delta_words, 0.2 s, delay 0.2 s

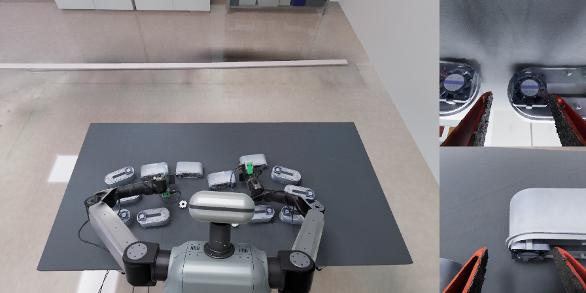R 174 1246 696, -15 50 85, 99 1 17, 57. L -269 1246 646, -8 79 61, -99 0 -13, 57. Camera 1303, 2 82 57, 100 -2 0

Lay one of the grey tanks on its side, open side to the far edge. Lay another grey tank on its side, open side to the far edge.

R right 18 up 19 near 4 ccw 5 tipright 11 open 1 L left 14 up 21 near 2 tipnear 1 ccw 1 open 1
